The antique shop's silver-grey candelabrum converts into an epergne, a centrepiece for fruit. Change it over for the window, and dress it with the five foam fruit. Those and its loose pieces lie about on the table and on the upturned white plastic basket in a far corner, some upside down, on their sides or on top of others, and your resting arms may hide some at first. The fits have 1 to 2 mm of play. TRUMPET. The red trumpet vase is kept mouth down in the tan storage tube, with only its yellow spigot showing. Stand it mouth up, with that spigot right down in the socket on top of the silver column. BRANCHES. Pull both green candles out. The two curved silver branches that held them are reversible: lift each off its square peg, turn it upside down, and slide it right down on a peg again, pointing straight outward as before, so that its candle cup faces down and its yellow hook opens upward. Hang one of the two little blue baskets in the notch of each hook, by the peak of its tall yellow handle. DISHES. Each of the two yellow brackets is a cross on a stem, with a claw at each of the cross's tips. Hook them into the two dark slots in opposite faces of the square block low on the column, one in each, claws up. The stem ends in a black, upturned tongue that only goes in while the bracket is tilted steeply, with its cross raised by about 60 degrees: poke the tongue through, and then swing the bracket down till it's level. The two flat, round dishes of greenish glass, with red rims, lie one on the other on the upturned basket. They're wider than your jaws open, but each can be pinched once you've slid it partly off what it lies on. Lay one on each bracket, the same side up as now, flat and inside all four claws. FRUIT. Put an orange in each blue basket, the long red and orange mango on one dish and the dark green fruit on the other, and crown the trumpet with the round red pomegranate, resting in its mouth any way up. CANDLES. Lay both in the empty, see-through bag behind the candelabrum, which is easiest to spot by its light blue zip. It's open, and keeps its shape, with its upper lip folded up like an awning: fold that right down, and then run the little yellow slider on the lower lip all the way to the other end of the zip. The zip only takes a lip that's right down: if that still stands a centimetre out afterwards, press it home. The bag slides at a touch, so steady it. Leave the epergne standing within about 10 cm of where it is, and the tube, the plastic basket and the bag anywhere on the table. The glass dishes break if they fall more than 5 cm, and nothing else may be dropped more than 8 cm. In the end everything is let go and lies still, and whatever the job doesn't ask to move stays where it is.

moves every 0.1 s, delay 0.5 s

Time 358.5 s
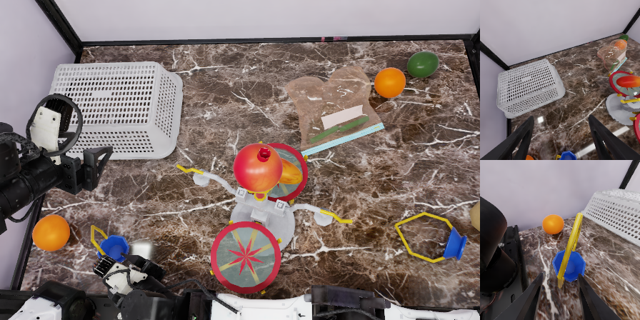C566 R419698281421533552555500584049 L424643325531560574592500461077

R500499501500500500460
R500499501500500500466
R500499501500500500490
R500499501500500500495
R500499501500501500495
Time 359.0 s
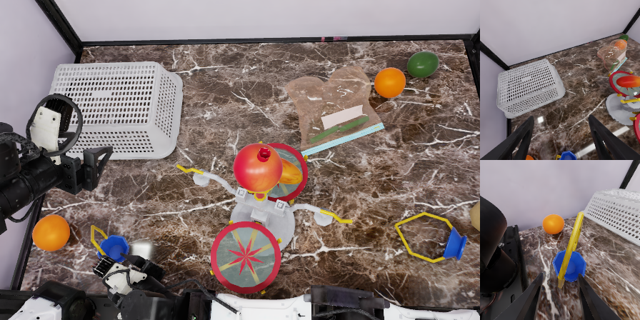C566 R419698281421533552555499584042 L424643325531560574592500461077

R500499501500501500495
hold
hold
hold
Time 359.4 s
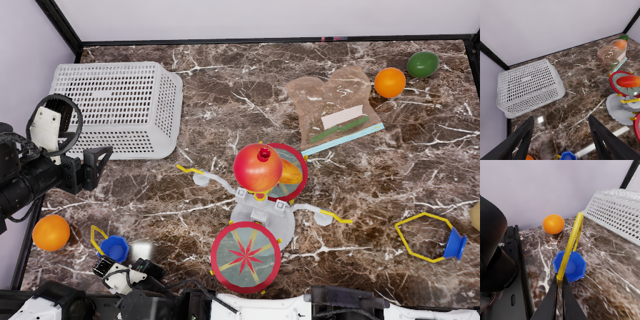C566 R419698281421534551554499584006 L424643325531560574592500461077

hold
L496505497498493498518
L491509495497487497518
L481519490493474493511
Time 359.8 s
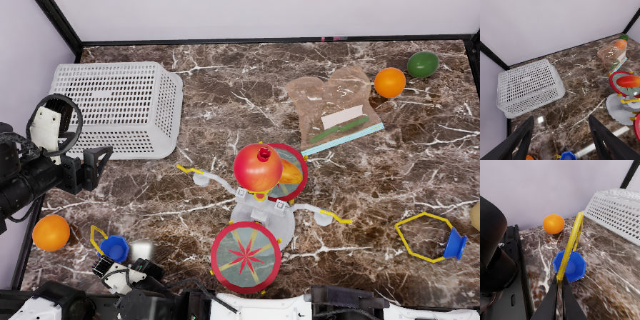C566 R418698281421534551554499584006 L424643325531560574592500461077

L474529485489464490500
L467539481486457489500
L462543480484452488500
L459545479483449489500
L457545477484448489500
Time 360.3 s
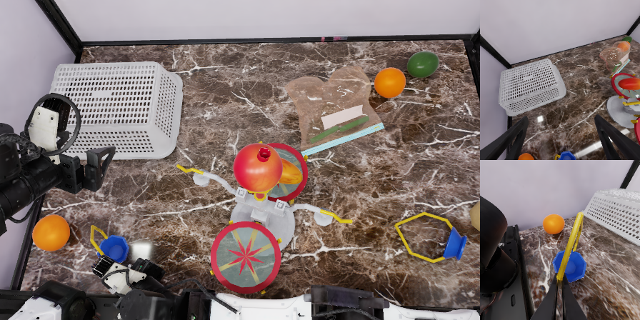C566 R418698281421534551554499584006 L423642325527559576594499467094

L458545476483448489500
L458547474483448490500
L459546473483449490500
L458544470483449491500
